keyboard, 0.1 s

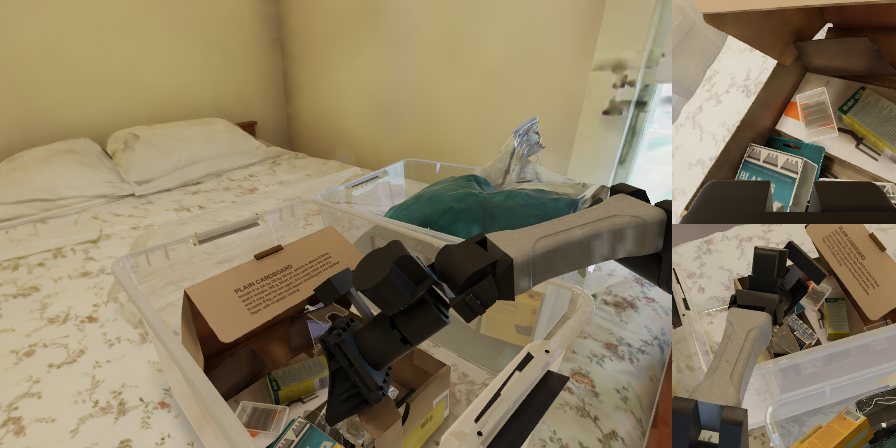R -15 426 337, -77 64 -5, 27 39 88, 3. Camera 462, -1 42 91, 100 3 0

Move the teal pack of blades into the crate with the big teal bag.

> r1 x3
